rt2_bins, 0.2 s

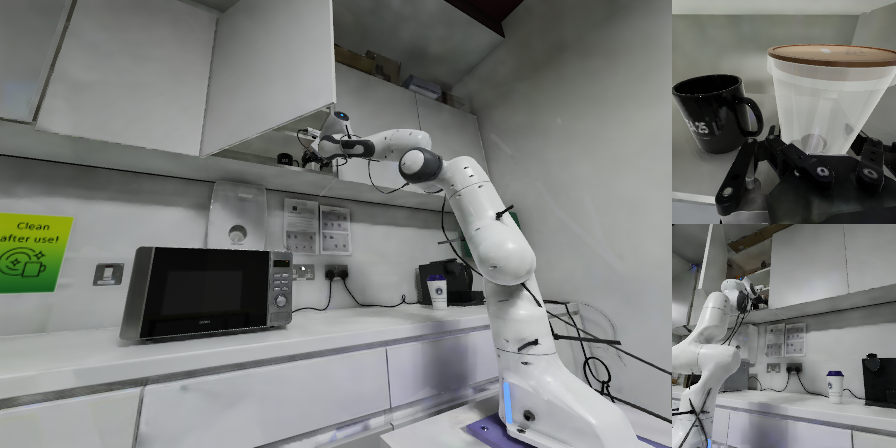R 683 276 720, 97 8 -23, 9 -100 1, 82. Camera -367 600 134, 89 -38 25, -39 -92 -3

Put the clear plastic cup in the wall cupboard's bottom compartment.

0 128 128 128 128 128 128 136
